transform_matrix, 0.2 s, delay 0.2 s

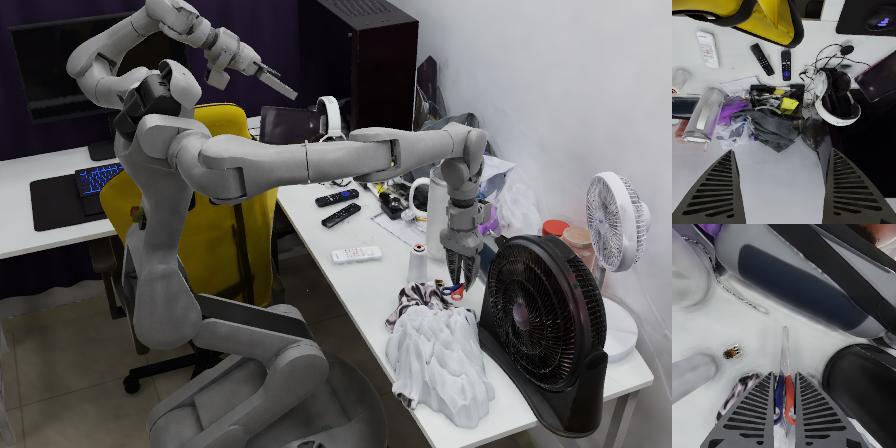R 608 -209 71, 7 -4 -100, 41 -91 7, 26. L 345 338 419, 78 1 -63, -1 100 0, 118. Camera -242 -1443 1252, 32 76 -56, 92 -38 0
right matrix: 0.907 0.413 0.075 0.608 0.417 -0.908 -0.043 -0.209 0.050 0.070 -0.996 0.071; gripper: 0.026
left matrix: -0.629 -0.012 0.777 0.345 -0.007 1.000 0.010 0.338 -0.777 0.001 -0.629 0.419; gripper: 0.118

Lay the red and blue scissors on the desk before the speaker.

right matrix: 0.649 0.755 0.091 0.625 0.760 -0.650 -0.025 -0.200 0.040 0.085 -0.996 0.071; gripper: 0.000
